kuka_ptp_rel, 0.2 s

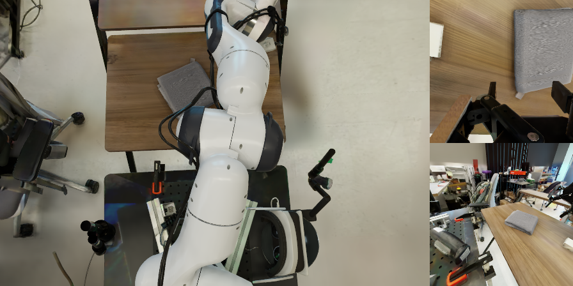R joints -15 58 5 -66 17 110 -46, 700 -63 118, -15 37 -92, -42 81 40, 73. Camera 99 -47 1297, 25 0 -97, -1 -100 -1

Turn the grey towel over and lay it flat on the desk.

PTP_REL {A1 0.95, A2 -2.48, A3 -0.58, A4 -2.59, A5 -0.84, A6 1.61, A7 0.76}
GRIP(87.5)
